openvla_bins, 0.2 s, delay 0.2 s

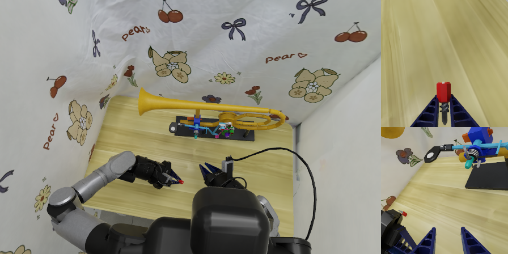R 55 158 1126, -58 -54 62, 78 -14 61, 29. L -52 238 1197, 78 39 48, -43 90 -3, 14. Camera 1292, 1 -41 -91

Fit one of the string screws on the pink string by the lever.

128 128 128 128 128 128 72 141 109 120 147 149 124 0
